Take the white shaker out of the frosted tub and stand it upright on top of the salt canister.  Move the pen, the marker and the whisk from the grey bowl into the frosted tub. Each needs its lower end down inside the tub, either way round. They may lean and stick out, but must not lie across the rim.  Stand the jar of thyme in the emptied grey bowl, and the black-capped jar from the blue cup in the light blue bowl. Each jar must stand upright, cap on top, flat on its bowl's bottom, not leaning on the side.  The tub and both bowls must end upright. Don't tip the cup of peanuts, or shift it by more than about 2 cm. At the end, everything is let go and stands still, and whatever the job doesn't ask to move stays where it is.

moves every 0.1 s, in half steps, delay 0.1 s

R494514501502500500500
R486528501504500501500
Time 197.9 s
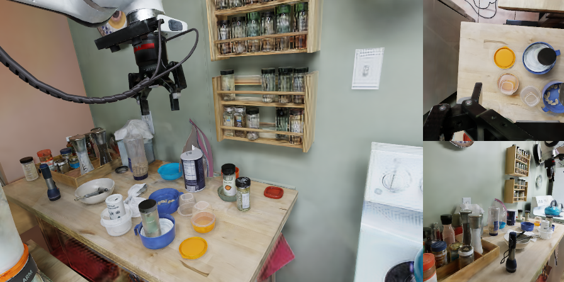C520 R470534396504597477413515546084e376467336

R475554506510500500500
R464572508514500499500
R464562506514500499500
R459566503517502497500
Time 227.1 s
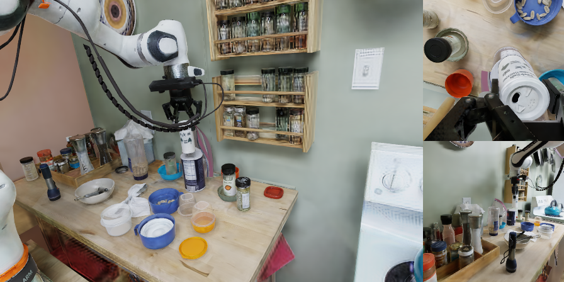C520 R476565465502600495404504527049e403471377

R496504534501498508490
R496502534501498508490
R498502536501498508490
R498502536501498508490
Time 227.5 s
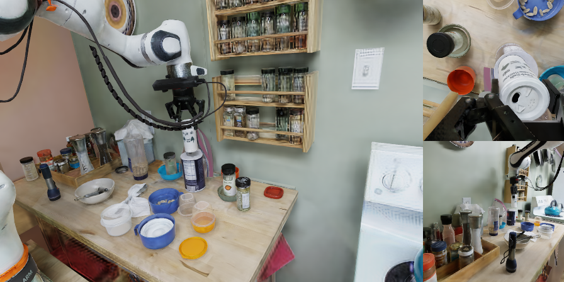C520 R478565468502600494404504527049e404473380

R494504533501498508490
R489504528503498509490
R485504526503498509490
R482504521503498509490
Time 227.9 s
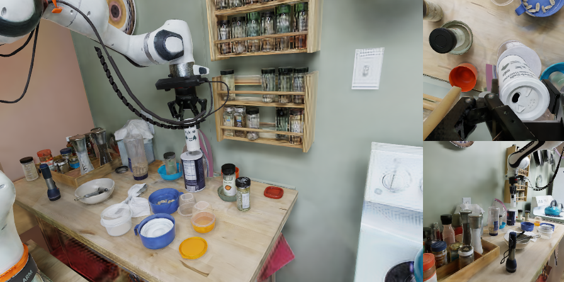C520 R480565469502600494404504527049e405474382

R482504521501498508490
R482504521501498508490
R484504520501498506490
R489504516
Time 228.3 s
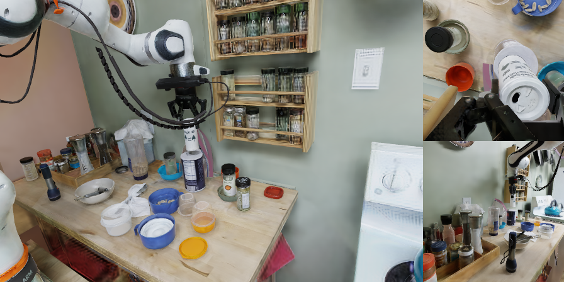C520 R479565471500600495404501527049e406474383

R492502509
R495500503
hold
hold
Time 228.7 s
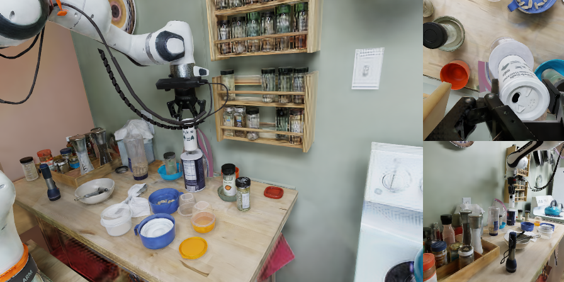C520 R478566472499600495404500526049e406475384

hold
R498508498
R496516497
R496522497
R496522497
R496524499
R496526499
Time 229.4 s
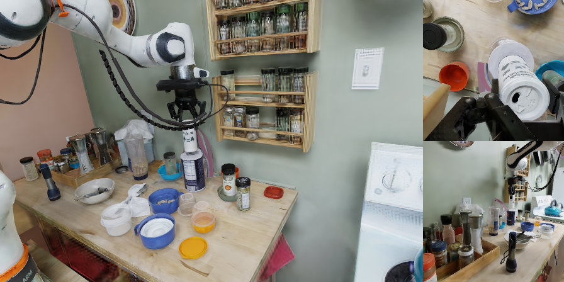C520 R478567472498600494404500526049e407475384

R496528499
R496528499
R498522500
R498516500
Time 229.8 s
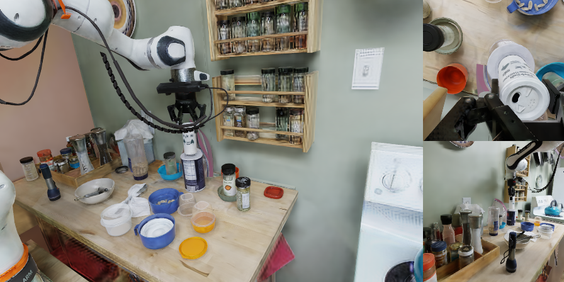C520 R477570472498600493403499526049e407476385

R498512500
R498510500
R498510500
R496508497
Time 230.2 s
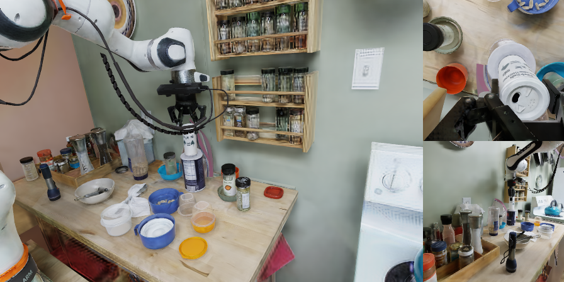C520 R478571472498600494403500526049e407476385

R494502497
R494498497
R494498497
R496498497
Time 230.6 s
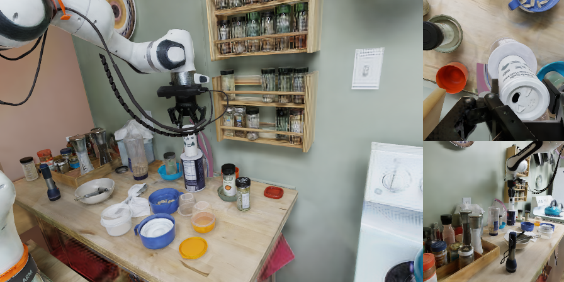C520 R477572472499600495403500526049e407475385

R496498497
hold
R498498500500500500526
R500498500500502500526
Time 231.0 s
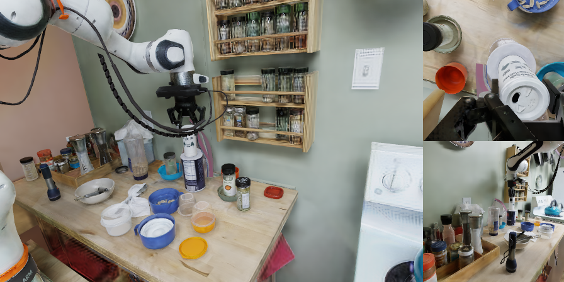C520 R477572472499600495403500526049e406475384

R500498500500502500526
R502500500500502500519
R500500500500502500510
hold
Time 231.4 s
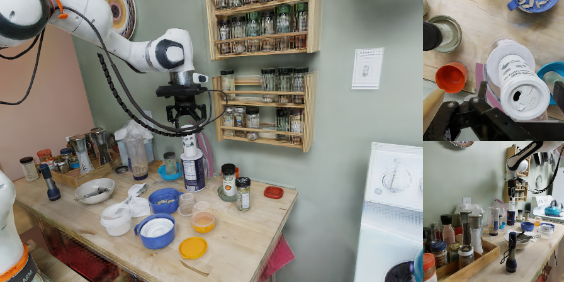C520 R477571472499600495403500526075e406475384

hold
hold
hold
hold
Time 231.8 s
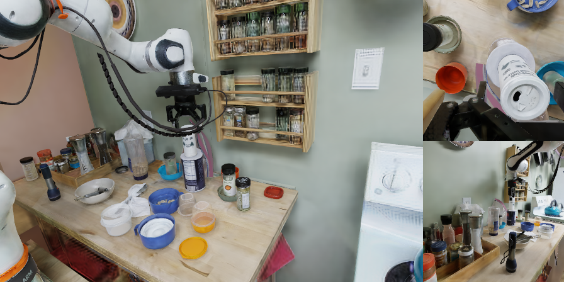C520 R477572472499600495404500527075e406474384

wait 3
R502486500500496500500
R502472500502494500500
R500440498504486501500
R498410498506480501500
R471408493508472503500
R445418490509466504500
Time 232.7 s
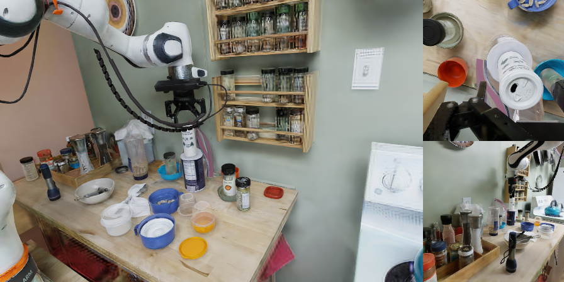C520 R476563472500600499402500521075e404473380

R439444489508468503500
R426484484506470503500
R416516479506472503500
R412536480506474503500
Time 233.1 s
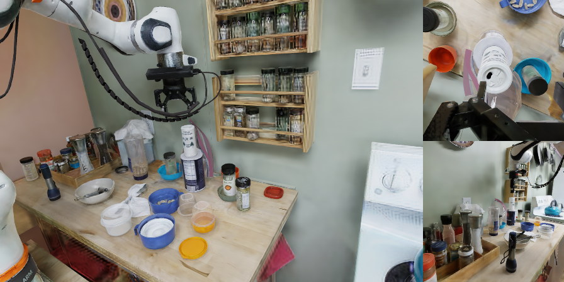C520 R466557471498600502400498508075e400469374

R436532484506480501500
R436532484506480501500
R433530486508478499500
R421534486510476500500
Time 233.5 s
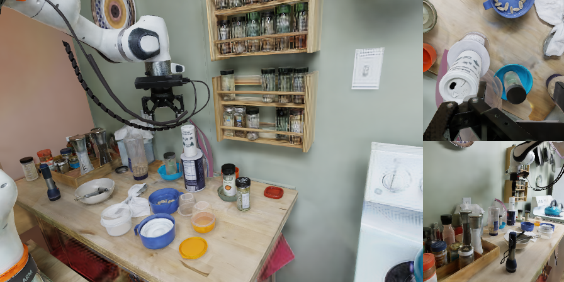C520 R456563470497600504400497500075e396467369

R439524489508480499500
R435524486508480499500
R433526488508480499500
R423532486510478500500
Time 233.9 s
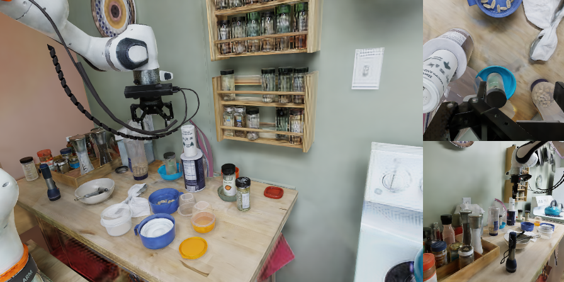C520 R445567469496600507400496492075e392466365

R441522489508482499500
R437524489508480499500
R435524490508478499500
R423530490510476500500
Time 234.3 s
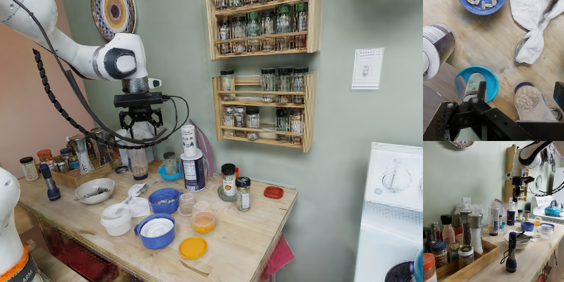C520 R435572467495599509401496485075e390465361

R443522492508480499500
R439524491508480499500
R437524491508480499500
R425530490510478500500
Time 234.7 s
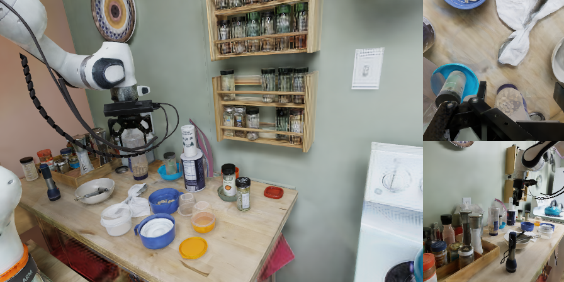C520 R425577466493599511403496477075e387465358

R442520494508482499500
R438522493508480499500
R436522494508478499500
R424528492510476500500
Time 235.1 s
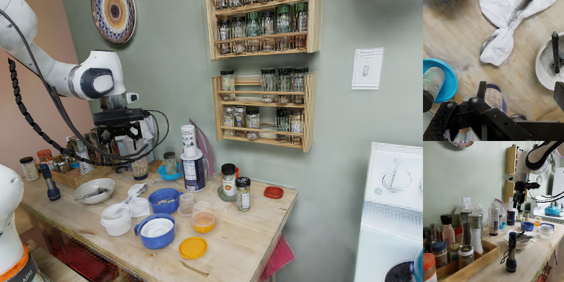C520 R414582465492599514405496470075e386465356

R442520496508480499500
R440524493508480499500
R438526495508480499500
R432530496508480499500
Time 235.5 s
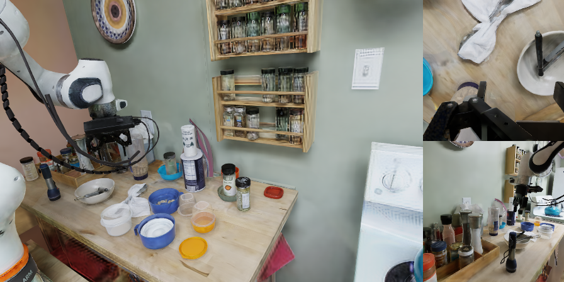C520 R404587464490598516407496463075e385465354

R445522498509482497500
R455524500509482497500
R467526500508482499500
R473526501508484499500
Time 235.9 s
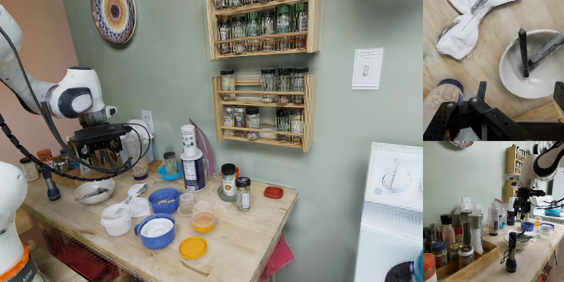C520 R396592462489598518410498457075e384465354

R477526504506484499500
R481524507504486499500
R486518510504488499500
R490518512504488499500
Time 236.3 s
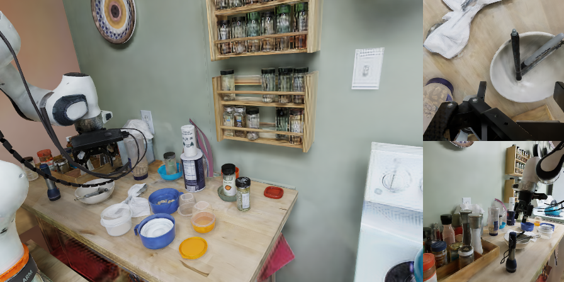C520 R393595461488597519412499453075e384465355

R494518513504488501500
R494520513504488501500
R496522513504488499500
R497522514502488498500
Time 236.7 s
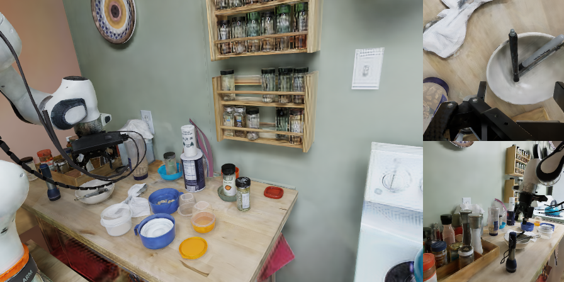C520 R392598461487597520413499451075e384465356

R497516514502490498500
R499510514502492500500
R499506514502492500500
R499502514502492500500
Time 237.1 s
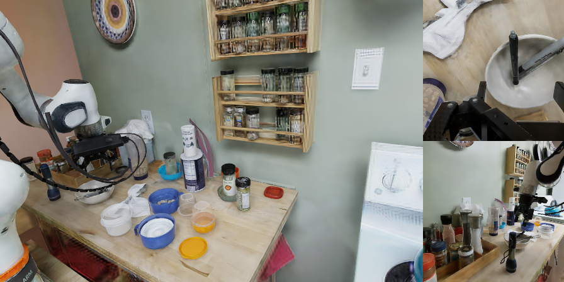C520 R392599461487597520414499450075e384465358

R501502514502492498500
R501502514502494498500
R501502514
R500502512
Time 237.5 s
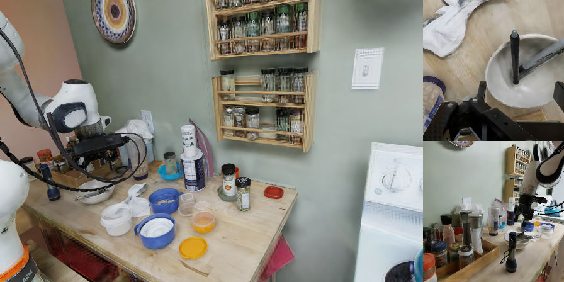C520 R392599461487597520414500448075e384465358

R500500510
R501500508
R499498506
hold
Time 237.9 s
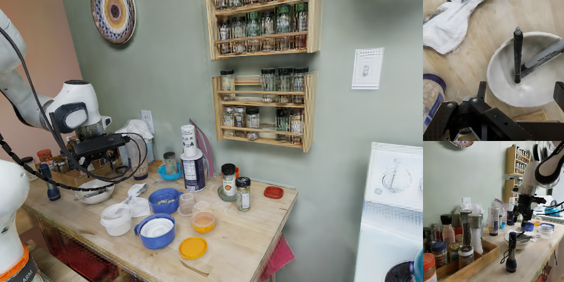C520 R392600463487597521415500447075e385465360

hold
hold
hold
hold
R499512496500492500460
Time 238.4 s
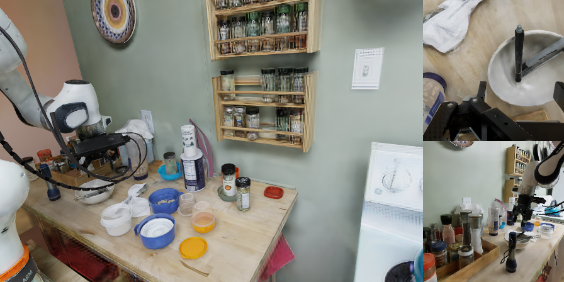C520 R392600463487597521415500447075e385465360

R497526493500486500460
R497546491500478500460
R499558492500476500460
R501554492500482500469
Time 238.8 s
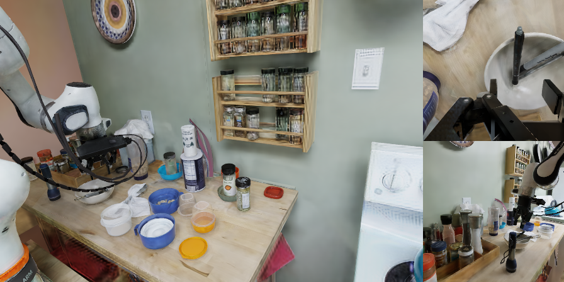C520 R391604462485597520420499440043e385466363

R503550494500488498479
R504542499500494498488
R502536500
R502530502
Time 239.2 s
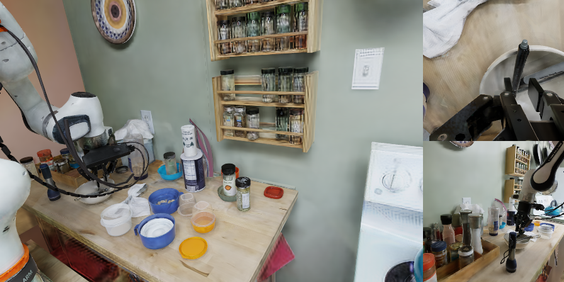C520 R391611461484597518423499437021e386467369

R504522503
R502518502
R502516502
R500518502
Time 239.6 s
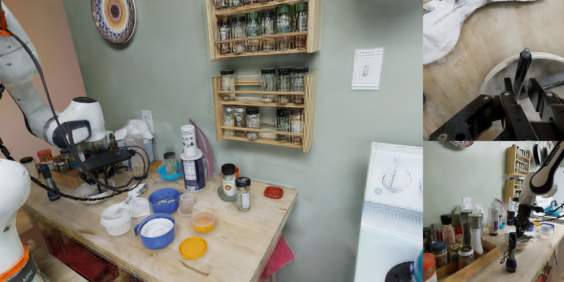C520 R391614461484597518423499437021e386468373

R498520502
R498516502
R499510504
R499504504
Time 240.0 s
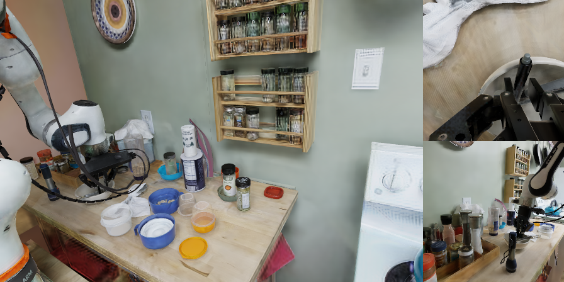C520 R391616461484597518423499437021e386468374

R499502506
R499500504
R499500504
hold
hold
